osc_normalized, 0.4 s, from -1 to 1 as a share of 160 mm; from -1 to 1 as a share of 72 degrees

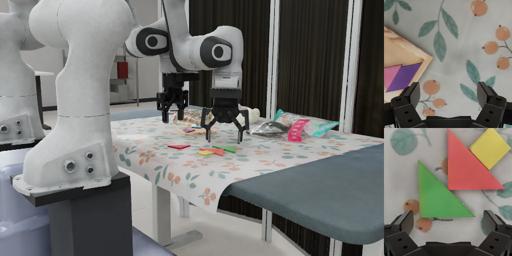R 448 -229 23, -8 -3 -100, -70 72 3, 82. L 430 4 63, 0 0 -100, -98 -21 0, 68. Camera -347 -1045 280, 62 76 -19, 77 -63 0

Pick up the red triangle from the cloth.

[0.005, -0.009, 0.110, 0.043, -0.029, -0.178, -0.92, 0.000, 0.000, 0.000, 0.000, 0.000, 0.000, -0.60]
